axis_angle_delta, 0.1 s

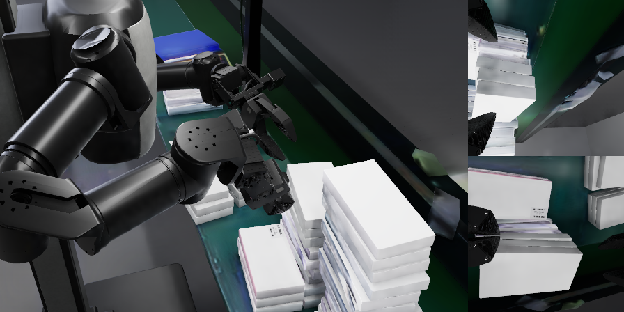R 294 -296 243, 47 36 -81, 88 -11 46, 0. L 403 -84 217, 38 -80 -47, 5 -49 87, 92. Camera -41 -1039 926, 25 79 -57, 95 -30 0

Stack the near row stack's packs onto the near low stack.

right position: 0.0 0.0 0.0; rotation: -0.80 0.47 -0.37 0.1
left position: -1.2 5.7 -2.6; rotation: -0.48 0.30 0.82 3.6; gripper: 9.1
